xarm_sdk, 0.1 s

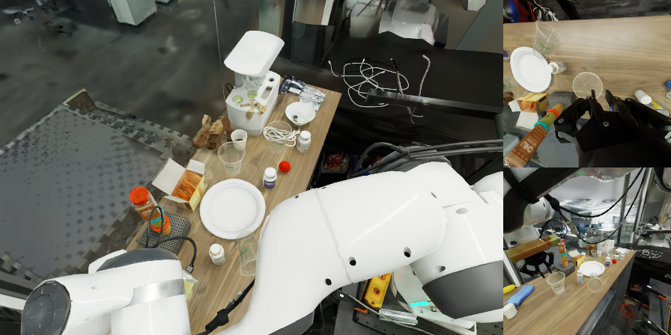R 616 359 162, 0 -20 -98, -4 98 -20, 25. Camera 387 364 835, 23 -52 -82, -91 -41 0
arm.set_servo_cartesian([616.2, 359.0, 162.0, -168.7, -0.2, -177.8])
arm.set_gripper_position(262)

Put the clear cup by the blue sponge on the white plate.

arm.set_servo_cartesian([618.3, 367.3, 160.4, -168.1, -0.1, -179.7])
arm.set_gripper_position(268)
